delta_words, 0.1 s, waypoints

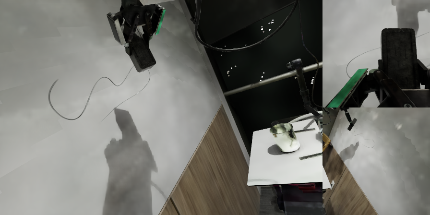R -28 -81 483, -45 64 63, -83 -4 -56, 50. Camera 434, -9 18 98, 90 44 0

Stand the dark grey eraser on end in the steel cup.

R right 50 down 23 away 9 tipnear 1 cw 10 tipleft 1 close 41
